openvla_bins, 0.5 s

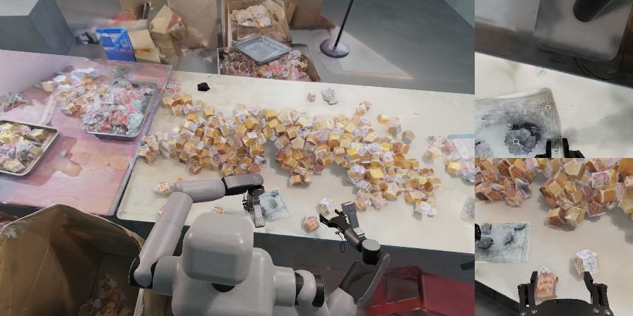R 414 254 1164, -26 -32 91, 95 -23 20, 70. L 70 267 1343, -3 56 83, -98 13 -12, 17. Camera 1276, 2 -56 -83

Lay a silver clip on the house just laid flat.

128 128 128 128 128 128 255 129 128 128 128 128 128 0
